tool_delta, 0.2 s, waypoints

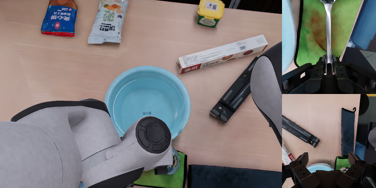R 284 586 225, 1 100 -3, -12 -3 -99, 85. L -52 819 132, -23 97 -1, 9 1 -100, 13. Camera 888, 0 92 39, 100 0 0

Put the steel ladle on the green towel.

L503499513498499499488
